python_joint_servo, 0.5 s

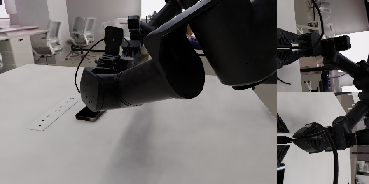R joints -91 -44 126 -89 -74 -24 42, 443 18 147, -10 93 -36, 99 10 -1, 24. L joints -63 56 -91 -89 60 -29 -43, 440 34 189, 9 -99 -10, -99 -7 -15, 4. Camera 242 768 362, 19 -91 -37, -98 -21 0
right.servo_j([-1.590, -0.774, 2.207, -1.552, -1.299, -0.420, 0.742])
right.gripper.move(0.024)
left.servo_j([-1.094, 0.980, -1.587, -1.556, 1.050, -0.502, -0.743])
left.gripper.move(0.004)

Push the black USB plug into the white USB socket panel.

right.servo_j([-1.585, -0.769, 2.205, -1.549, -1.299, -0.422, 0.735])
right.gripper.move(0.005)
left.servo_j([-1.094, 0.980, -1.587, -1.556, 1.050, -0.501, -0.745])
left.gripper.move(0.000)
